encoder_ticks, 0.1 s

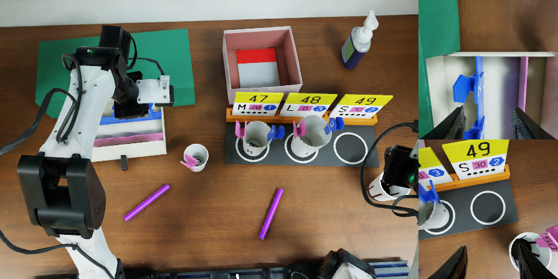R joints -33 54 60 -60 -12 -14, 227 -357 239, 61 -15 -78, -24 -97 -1, 38. L joints -7 113 99 -67 12 81, 404 174 134, 12 -21 -97, -99 -8 -10, 36. Camera 26 38 897, 35 -2 -93, -4 -100 1
1673,2661,2732,1368,1914,1885,38,1972,3333,3169,1282,2180,2966,36

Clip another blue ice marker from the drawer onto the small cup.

1673,2661,2732,1368,1914,1885,38,1991,3377,3212,1282,2206,2983,37
